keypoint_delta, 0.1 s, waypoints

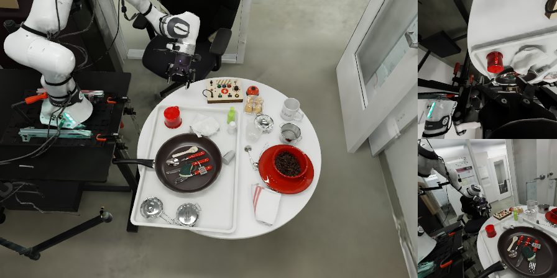R -157 1119 980, -24 74 -63, 94 1 -35, 89. Camera 1284, 0 85 52, 100 0 0

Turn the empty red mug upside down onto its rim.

R501501501508500495501499502
